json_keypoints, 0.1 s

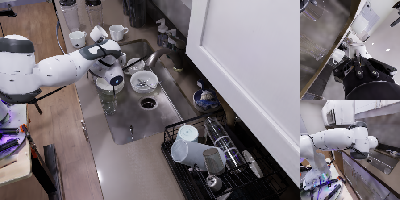R 592 237 91, 4 100 5, -62 -1 79, 13. Camera 404 -938 805, 26 65 -72, 93 -38 0
{"arm": {"points": [586.4, 117.5, 84.6, 601.9, 237.4, 77.9, 581.5, 237.0, 103.9]}}

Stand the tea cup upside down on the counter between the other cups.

{"arm": {"points": [592.0, 116.8, 92.2, 595.9, 236.8, 83.3, 594.4, 236.7, 103.4]}}
